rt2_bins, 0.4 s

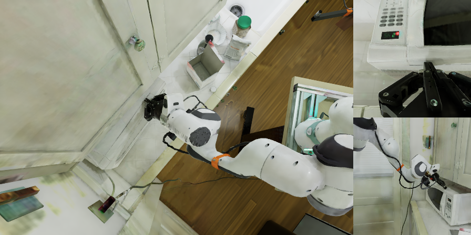R 766 34 277, 64 -35 -68, 46 89 -1, 0. Camera 612 209 1201, 3 -14 -99, -98 -21 1

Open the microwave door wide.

0 96 149 128 130 134 133 255
